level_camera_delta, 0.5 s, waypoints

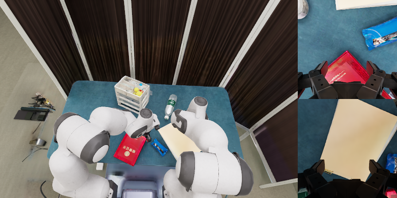R 280 1067 470, -1 100 0, -58 0 -81, 85. L 1 1154 444, -1 100 0, 41 1 -91, 75. Camera 1229, 2 84 54, 100 -2 0

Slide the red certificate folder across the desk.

R500500500500500500500 L504505503500500500501
